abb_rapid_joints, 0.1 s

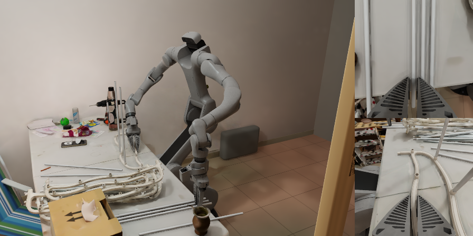R joints -92 -61 -17 -106 17 -7 40, 198 -150 19, 23 66 -71, 94 -33 0, 15. L joints 56 70 28 -79 -26 66 -45, 222 565 22, 0 -1 -100, -28 -96 1, 19. Base. Camera 1039 1577 941, -53 -78 -34, -83 56 0
T_ROB_R: MoveAbsJ [-91.6,-60.8,-17.2,-106.0,17.0,-7.2,40.2], vmax, fine, tool0;
T_ROB_R: g_MoveTo 15.0;
T_ROB_L: MoveAbsJ [56.4,70.3,28.3,-79.4,-26.2,66.2,-44.7], vmax, fine, tool0;
T_ROB_L: g_MoveTo 18.7;
Set_base [0.0,0.0,0.0];

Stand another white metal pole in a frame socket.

T_ROB_R: g_MoveTo 8.5;
T_ROB_L: MoveAbsJ [56.2,69.8,28.7,-78.7,-25.8,65.8,-44.6], vmax, fine, tool0;
T_ROB_L: g_MoveTo 18.5;
Set_base [-0.1,0.1,0.0];
